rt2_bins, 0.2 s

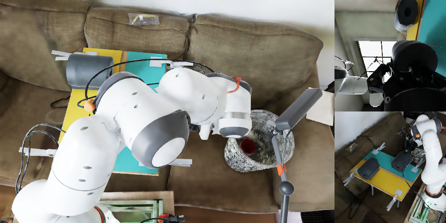R 340 -197 659, 8 100 0, 0 0 -100, 46. Camera 3 -204 1413, 43 -6 -90, -1 -100 6

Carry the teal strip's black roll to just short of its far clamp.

0 128 128 128 128 128 128 235
